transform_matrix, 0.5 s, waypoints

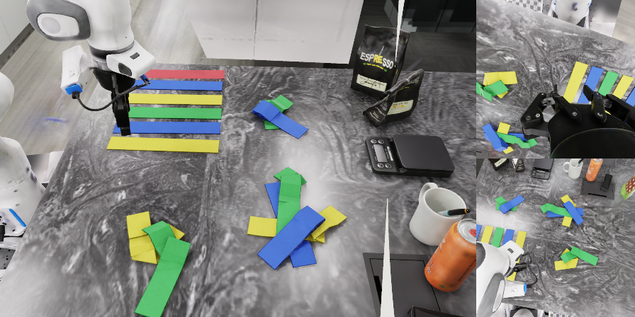R 314 -5 113, -6 4 -100, -11 99 5, 66. Camera 472 -766 711, 11 71 -70, 99 -14 1
matrix: -0.992 -0.106 -0.062 0.314 -0.109 0.993 0.042 -0.005 0.057 0.049 -0.997 0.113; gripper: 0.066

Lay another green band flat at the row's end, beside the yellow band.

matrix: -0.786 -0.618 -0.010 0.400 -0.618 0.786 0.037 -0.202 -0.015 0.035 -0.999 0.116; gripper: 0.067
